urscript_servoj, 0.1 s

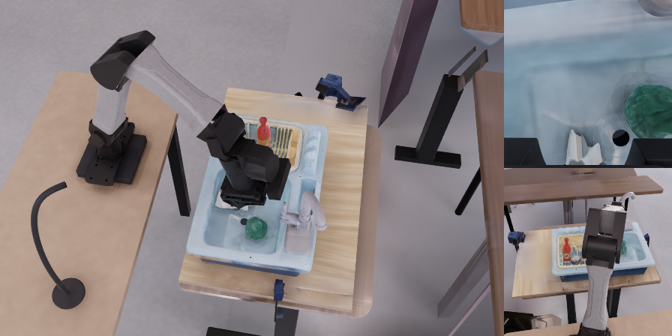R joints -19 110 80 -46 -5 -12, 352 -114 13, 26 0 -97, -11 -99 -3, 24. Camera 515 -785 1109, -11 57 -81, 98 18 0
servoj([-0.3279, 1.9194, 1.3918, -0.7977, -0.0851, -0.2037])
rq_move(173)

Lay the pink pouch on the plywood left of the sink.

servoj([-0.3353, 1.9045, 1.5134, -0.9323, -0.0952, -0.2142])
rq_move(187)
